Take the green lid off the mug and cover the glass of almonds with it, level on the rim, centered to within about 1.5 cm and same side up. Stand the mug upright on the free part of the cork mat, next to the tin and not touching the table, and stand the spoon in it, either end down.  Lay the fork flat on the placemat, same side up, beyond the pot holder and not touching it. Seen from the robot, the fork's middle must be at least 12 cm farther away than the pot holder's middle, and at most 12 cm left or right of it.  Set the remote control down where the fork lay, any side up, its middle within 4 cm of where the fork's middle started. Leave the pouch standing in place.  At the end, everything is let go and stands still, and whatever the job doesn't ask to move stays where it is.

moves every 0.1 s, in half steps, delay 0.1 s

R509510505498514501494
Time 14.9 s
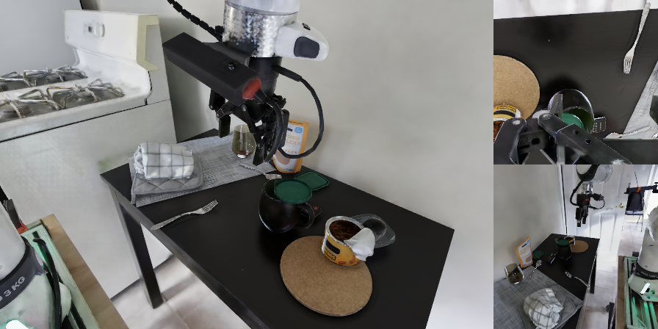C532 R498558349488598515432481571083e405450292

R518518509496530500494
R533532518491554500485
R544544523488572499490
R553554528487582500481
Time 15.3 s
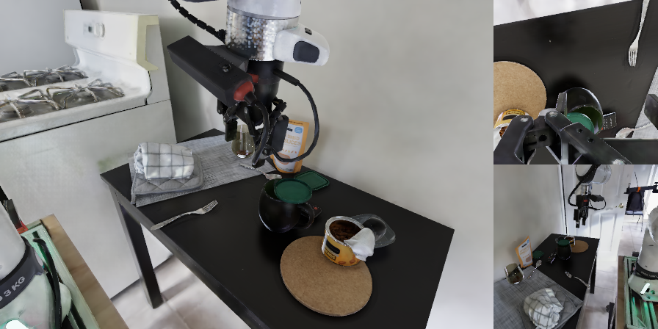C532 R501561350491599514448484584067e407449295

R556558529487588502490
R559558530487592502481
R564556532487594502490
R567552532487594502480
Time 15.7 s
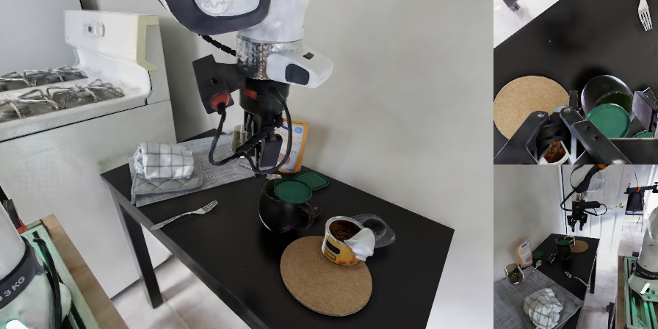C532 R508570354497600509495491599046e415449303

R569550533487592502490
R567546530487584502483
R566542526487578502491
R560534522488564499488
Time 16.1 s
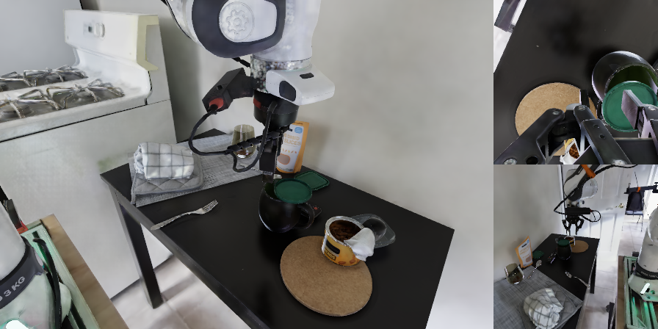C532 R514576358498600505532495595028e423449310

R555528518488556499495
R546518513490542498494
R540510510493532499500
R531504505495520498500
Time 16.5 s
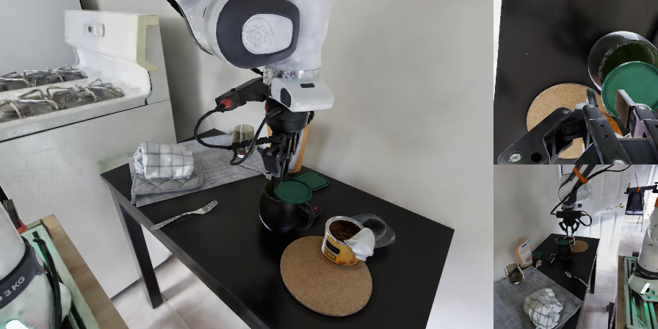C532 R519580360499600502553499585021e429451315

R523500502495512498500
R518500500495506498500
R513498500
R512498501
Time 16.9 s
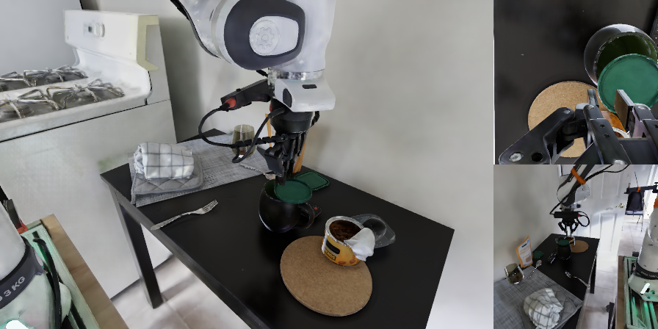C532 R521580361499600501556499583021e430451316

R512498501
R511498499
R506500499
hold
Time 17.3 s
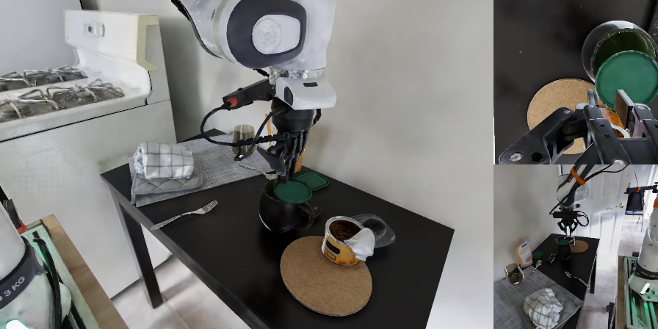C532 R522580361501600500557500582021e431452317

hold
hold
R496498497
R497498499
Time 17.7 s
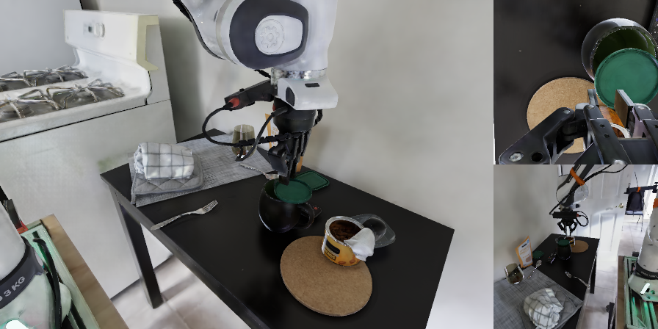C532 R523580361500600499557500582021e431452317

hold
hold
R499522498
R498548496
R500562496
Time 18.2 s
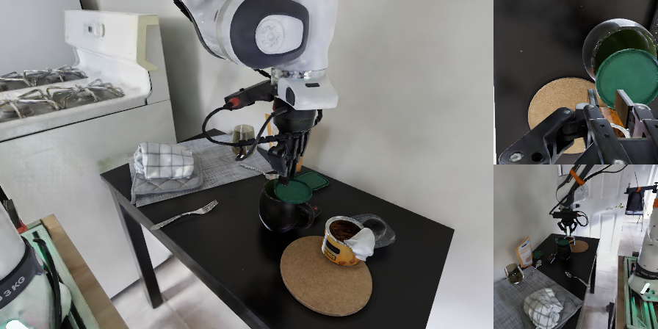C532 R522581361499600499557501582021e433452318

R501570497
R502562499
R500550500
R501538502505500497500
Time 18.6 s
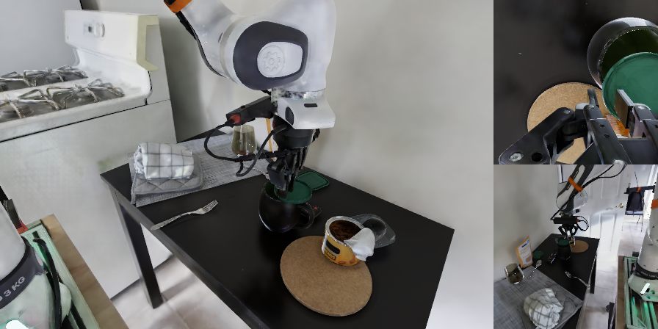C532 R522591360498600497557503582021e437454321

R499532503507500497500
R499522503507500497500
R497516504507500497500
R498510505507500497494
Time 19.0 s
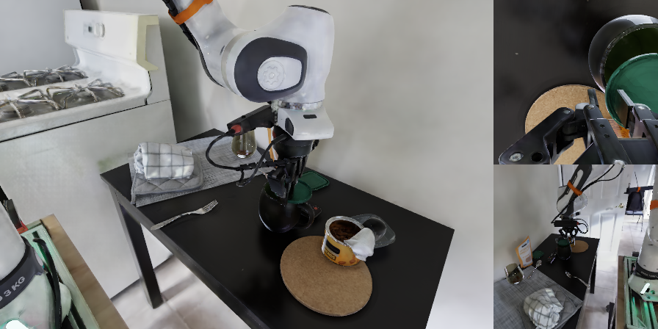C532 R523593360499600497557503582020e439455322

R498506505507500497494
R495506504507500497491
R495508504507500497495
R495508503506500499491
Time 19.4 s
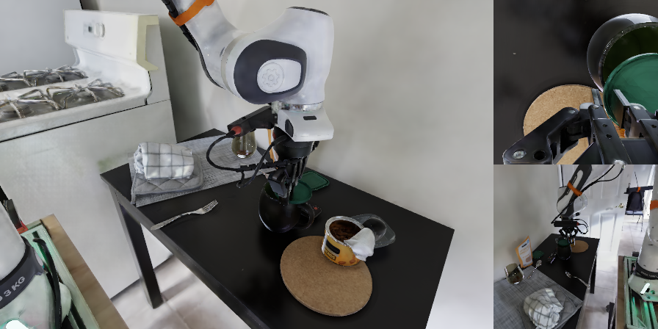C532 R523593360500600498558502582010e439455322

R491506500504498500495
R490506498503498501492
R490506498500498500495
R492506497
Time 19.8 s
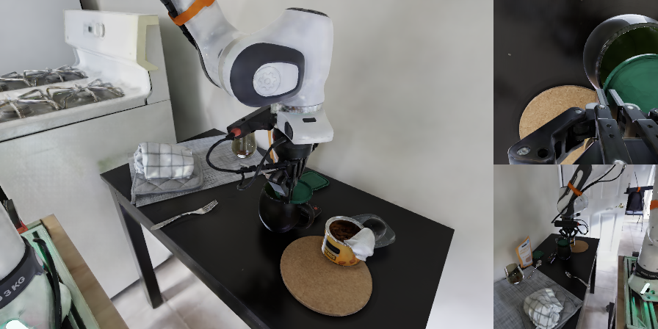C532 R523593360501600500557499582003e439455322

R493506499
R493506499
R493506499
R493506499
R493506499
R493506499
R493506499
R493506499
R493506499
R493506499
R493506499
R493506499
R493506499
R493506499
R493506499
R493506499
R493506499
R493506499
R493506499
R493506499
R496482502
R498456505
R493440517
R485426529
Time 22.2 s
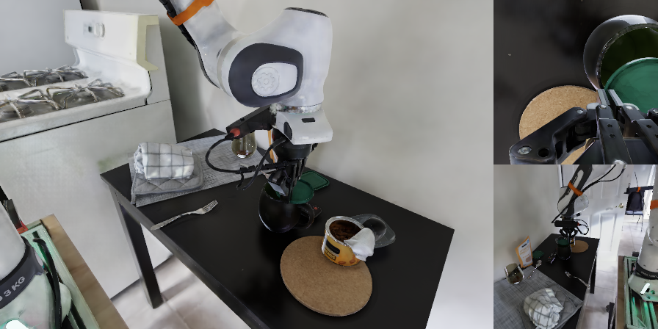C532 R523592361501600501557499582002e437454321

R466428558
R448436581
R431450602
R420462611
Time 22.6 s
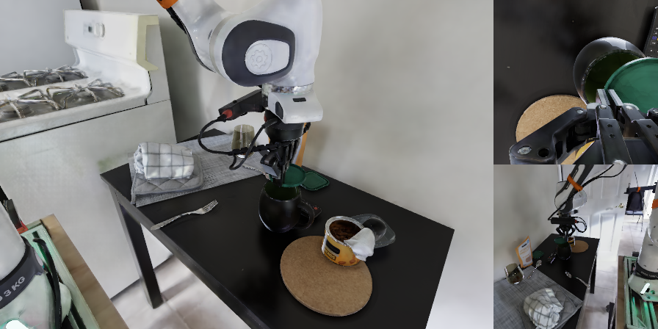C532 R515586374500600502556498583002e433453321

R418468612496504500498
R419472610494504501498
R424474610493504499498
R430474613493504499498
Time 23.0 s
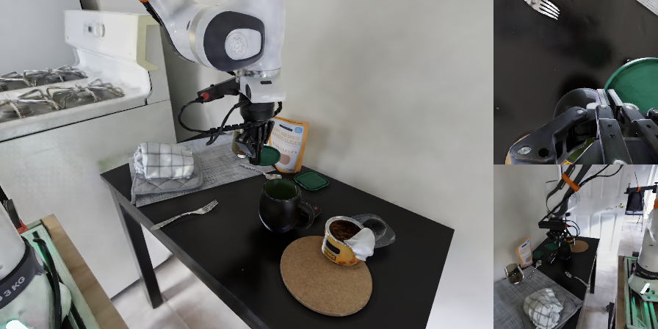C532 R503585389499600503556498583002e430452323

R440474620495504498498
R449476624495504498498
R460484630492504497498
R467490635492504497498
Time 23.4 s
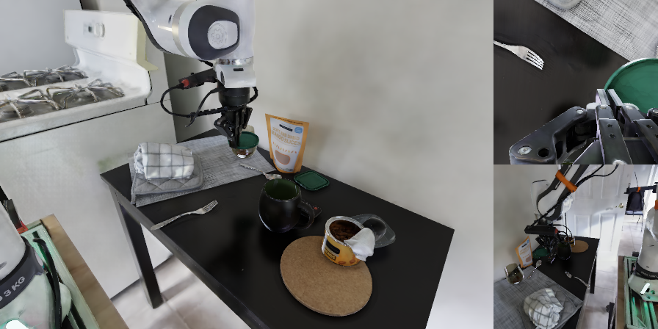C532 R491583407499600504556497583002e429453328

R482494644490504498498
R494496649490504498498
R517496647490504498498
R535498643492504497498
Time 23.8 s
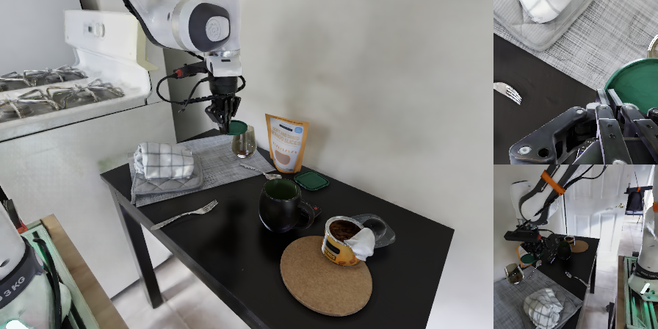C532 R485582427498600503556498583002e432457337

R554498623492504497498
R567498603491506495498
R565496575491506495498
R559494558491504495498
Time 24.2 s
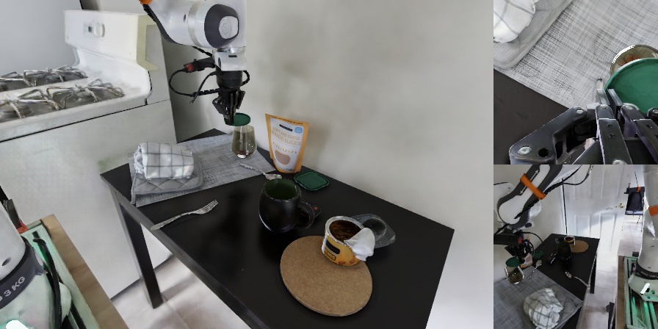C532 R490583442497600504556498583002e437464346

R544492537491504495498
R535488523490504494498
R528486511492504493498
R523486507492504493498
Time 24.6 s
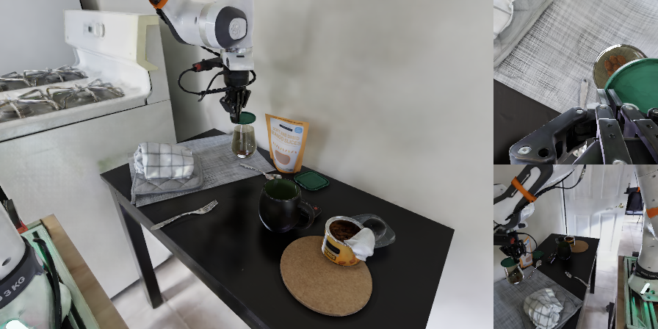C532 R493584446497600503556499583002e440467350

R520484504492504493498
R520484504492504493498
R516486506493502495498
R512492506
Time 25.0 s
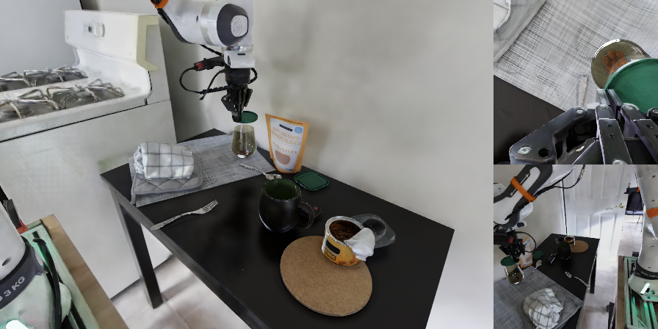C532 R495582446499600501557500582002e440468351

R507498505
R504502503
hold
hold
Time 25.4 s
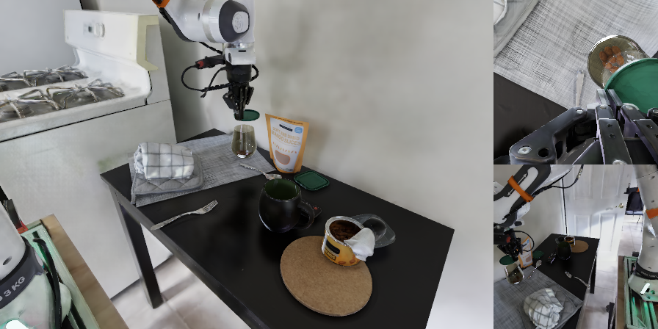C532 R496582447500600499557500582002e440469351

hold
hold
R497498499
R497498499
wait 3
R491512500
R485526501
R483536501
R485544501
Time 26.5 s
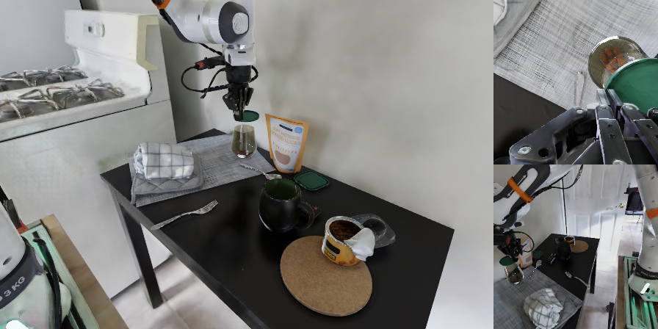C532 R494584447500600499557501582002e440469352

R490544503
R495542503
R499536503
R501532502
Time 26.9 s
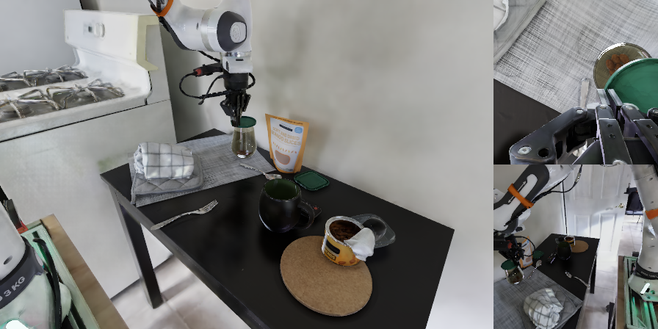C532 R493589447499600498556502583002e441471354

R501522502
R501516502
R501510502
R503508501
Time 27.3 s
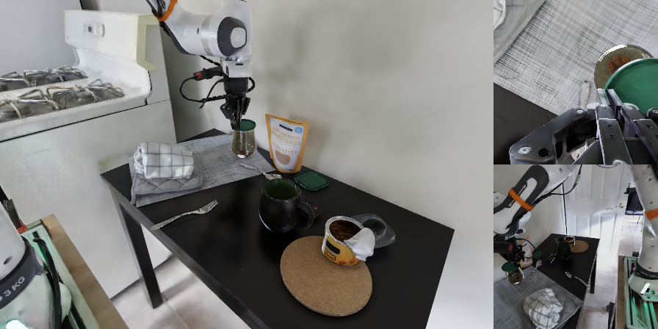C532 R493591447499600498556502583002e441471354

R503508501
R502508499
R499506498
hold
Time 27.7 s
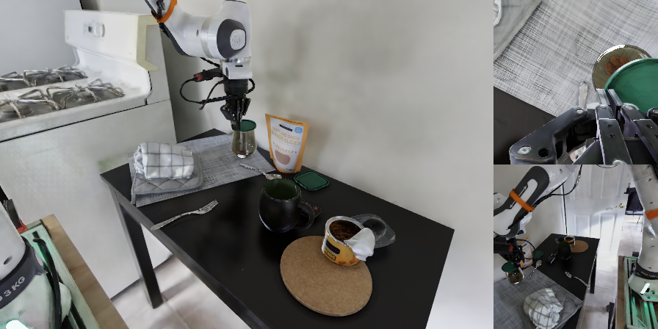C532 R493592447500600500557501582002e441471354

hold
hold
hold
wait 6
R499496498500500500514
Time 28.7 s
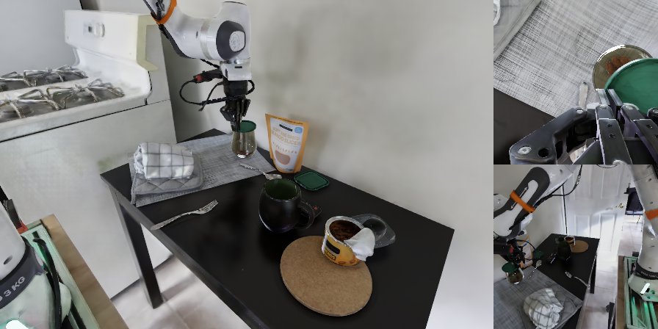C532 R493592447500600500557500582002e441471354

R499496498500500500507
R499496498500500500511
hold
R499500498500500500505
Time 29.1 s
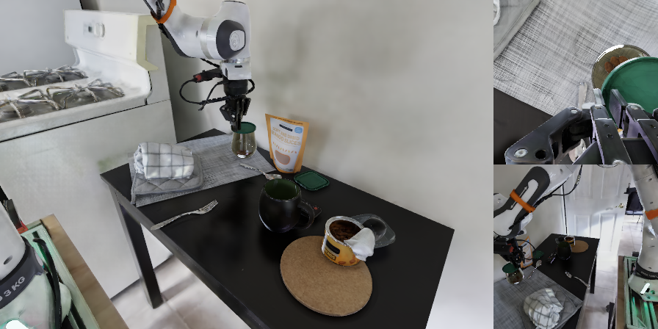C532 R493591447500600500557500582015e441471354

R498500496
R500478496
R502456495
R514450469502500499500
R523452442502500499500
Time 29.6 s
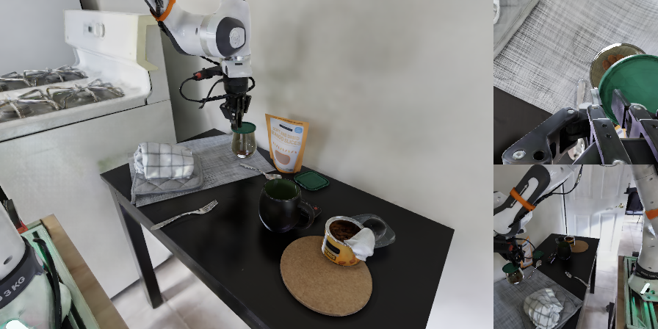C532 R495587446502600501558498582015e440468351

R539464397504498498500
R553474366508496498500
R563484345512496497506
R565488336513496496506
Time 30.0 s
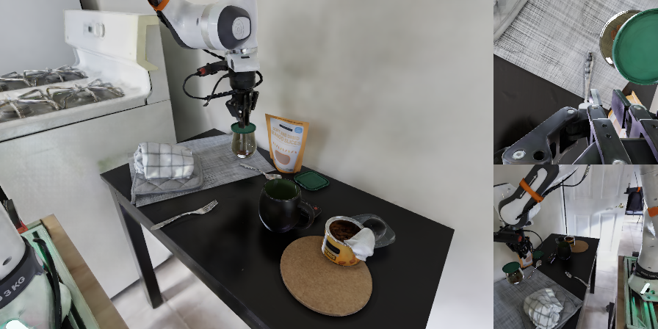C532 R503583431505600502558496581017e438463344

R561492336516496497507
R556492340516494497500
R555494347516494497500
R555494352516494497500
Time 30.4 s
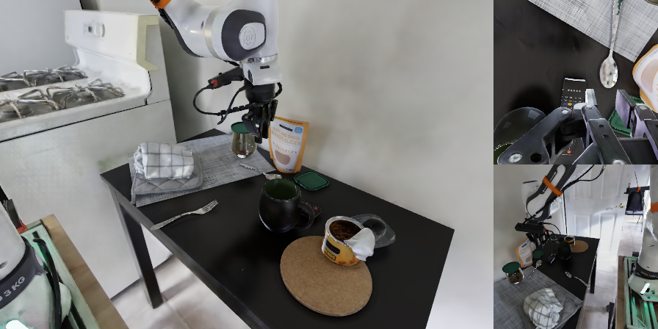C532 R515583406508599507557490581024e436457332

R551496367516494497500
R549496381515496495500
R540496403513496496505
R535496421512496497505
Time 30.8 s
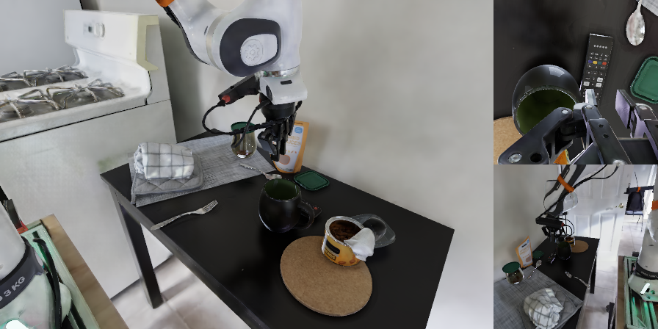C532 R523583386510599512557484581025e435454325

R525494446510496497500
R522494463509496496500
R514494482507496497500
R508496494505496497500
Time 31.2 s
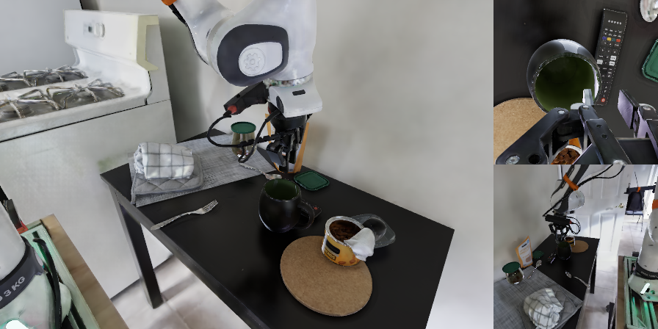C532 R526583378511598515556481581029e434453322

R507496501504496500500
R508496503504496500500
R508496503
R508496503
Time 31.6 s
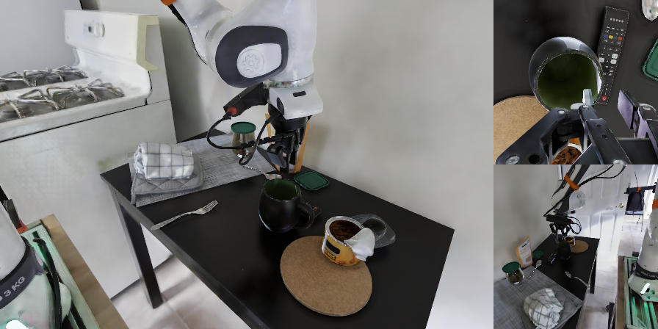C532 R526583378511598515555481581029e434453321

R508496503
R506496504
R505496506
R503498507
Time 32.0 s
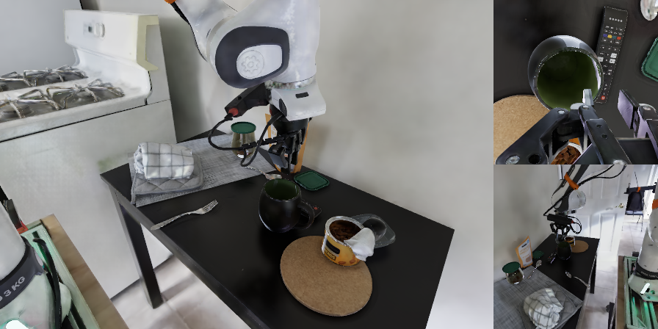C532 R526583377511598517555480581029e434453321

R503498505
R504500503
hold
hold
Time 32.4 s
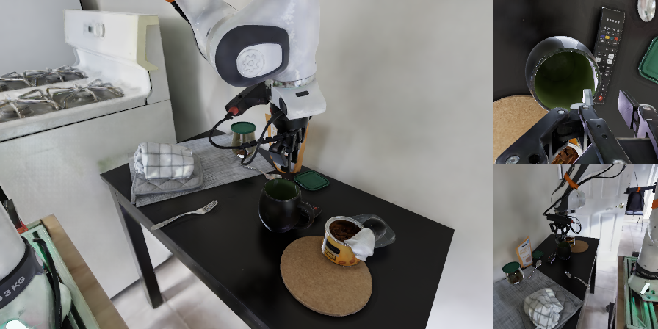C532 R527582378511598517554479581029e434453321

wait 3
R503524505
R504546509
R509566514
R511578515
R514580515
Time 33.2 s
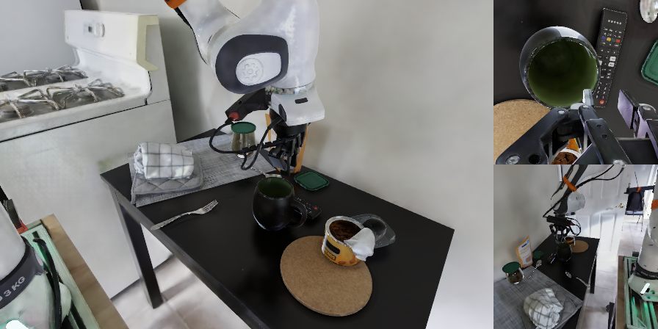C532 R526590379511598517555480581029e438455324

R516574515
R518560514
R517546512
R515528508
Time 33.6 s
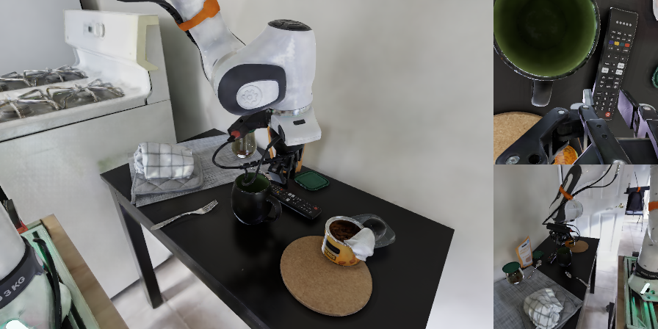C532 R527597380510598517555480581029e443458328

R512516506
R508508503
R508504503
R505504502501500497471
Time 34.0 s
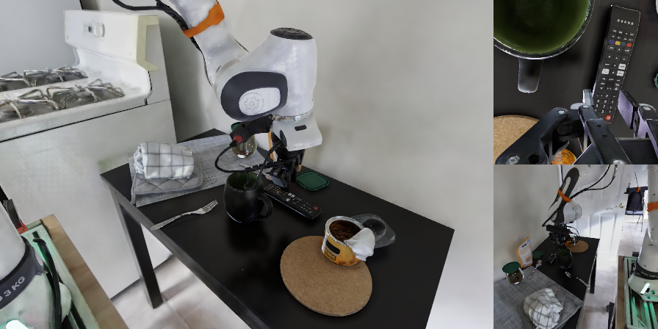C532 R528599381510598517555480581029e444459329

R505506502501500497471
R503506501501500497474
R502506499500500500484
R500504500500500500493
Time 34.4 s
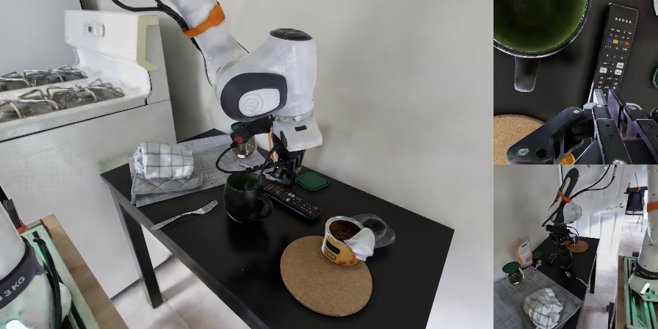C532 R529599381511598517555479581000e445460330

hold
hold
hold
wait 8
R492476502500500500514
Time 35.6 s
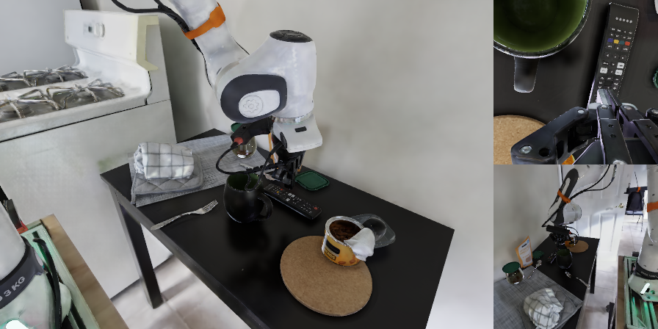C532 R529599381511598517555479581000e445460329

R484450503500500500511
R460430508500500500520
R435416511498500501512
R399430515497500504513
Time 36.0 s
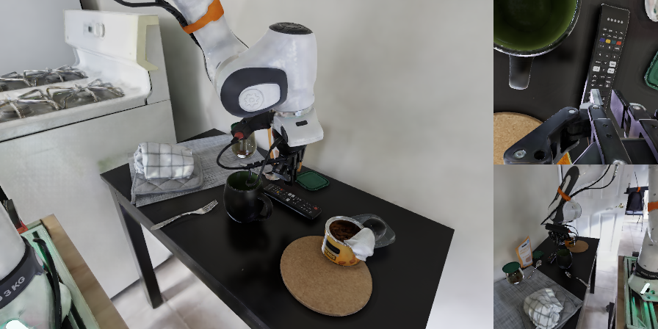C532 R528594384513597519554477581022e441458328

R373448512
R370474507495502503505
R377490501495502503500
R411516498
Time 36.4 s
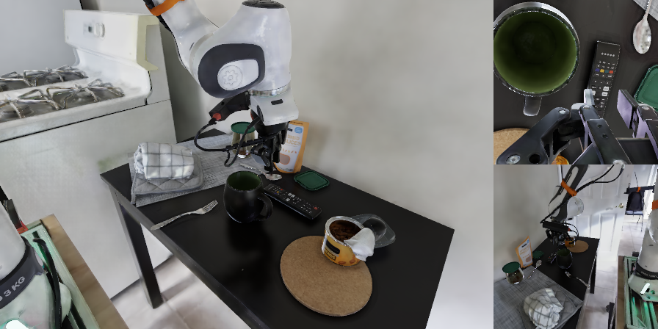C532 R512589389510598519553479582029e433454324

R443534496
R470548497
R486556498
R493554503
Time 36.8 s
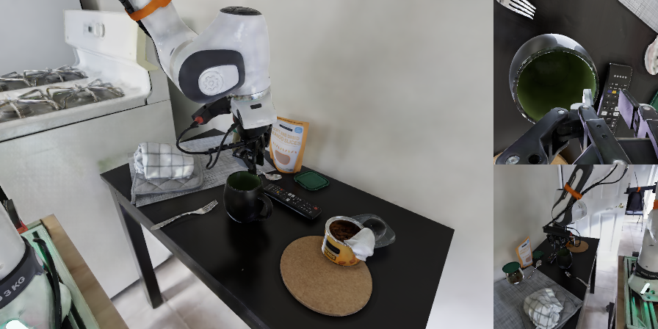C532 R508593388511598518553479582029e432454325

R495550507
R495534507
R496520506
R498508505
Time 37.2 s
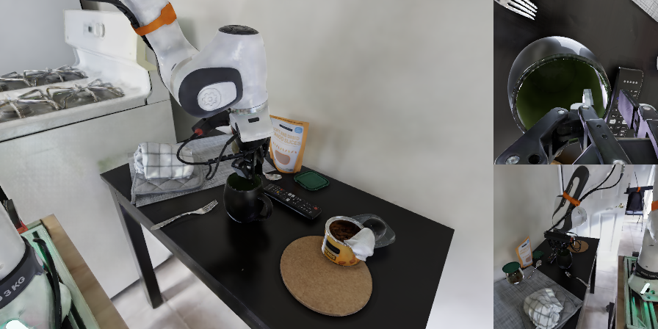C532 R507599388511598517554480582029e435455328

R499502507
R498502505500502500471
R496502506500502500471
R496502506500502500474
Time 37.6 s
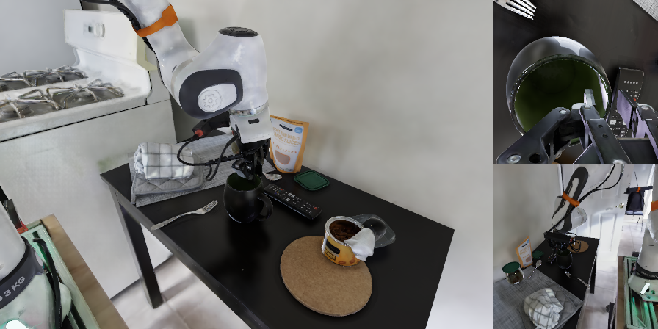C532 R507599389511598517554480582012e436455328

R497502504500502500484
R499502503500502500492
R499502498500502500493
R501502497500502500493
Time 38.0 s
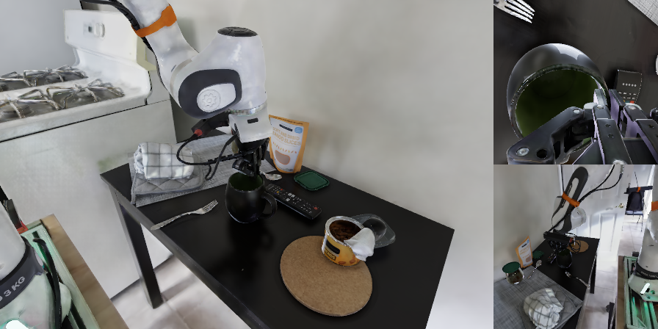C532 R507599389511598517554479582007e435455329

R499502498500502500493
hold
hold
hold
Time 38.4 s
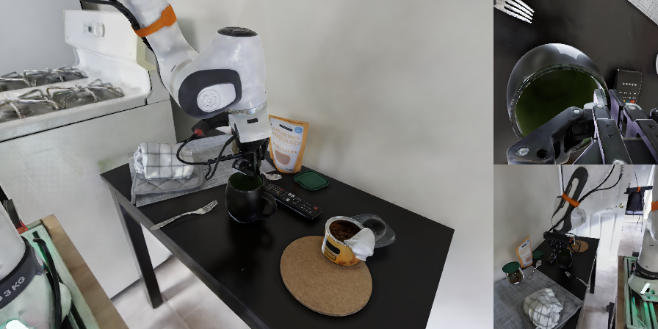C532 R507599389511598517555479581007e435455329

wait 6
R499478498
R499452498
R506436488
R510418480
R530414446
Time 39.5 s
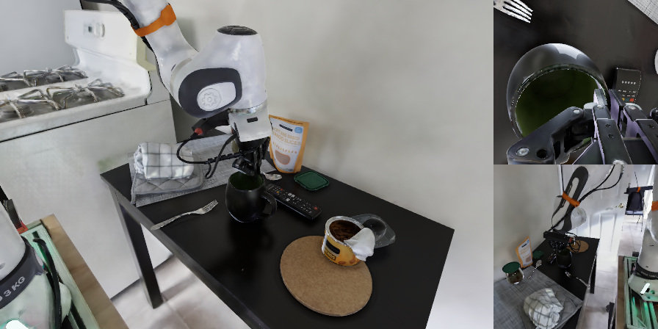C532 R508597389512598517556479580007e434455327

R545414418
R562426388
R568436370498494501493
R571446362500494500493
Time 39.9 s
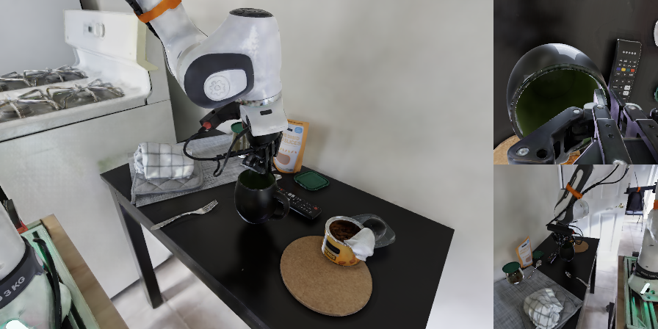C532 R517591376513598516557479580007e432453322

R570452364501492502493
R572458372503492501493
R573460379504492503493
R573466392504492503493
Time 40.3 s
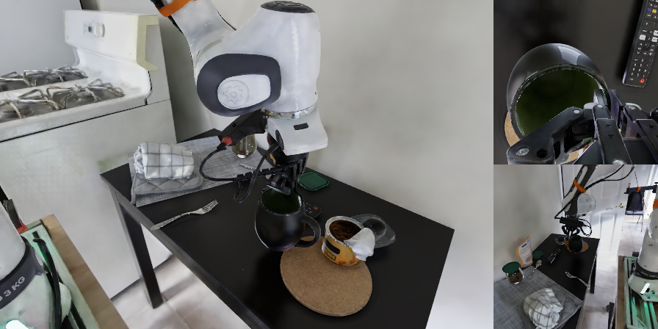C532 R529589352513598515557480580007e434453317

R571472404504494503493
R565488427504494503493
R560500445504494503493
R543512470504492503493
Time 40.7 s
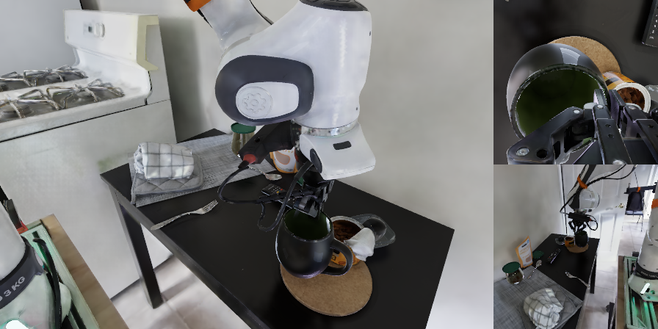C532 R537589340513598516557480580007e438454316

R532520489504492503493
R524520500503492501493
R521520503503494501493
R522514505504494498493
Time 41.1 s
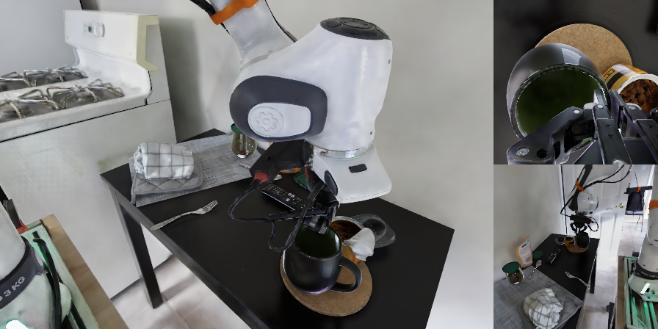C532 R538595338511598515557481580007e442456318

R523510507504494498493
R521498508503494496493
R515498504504494498493
R514498502
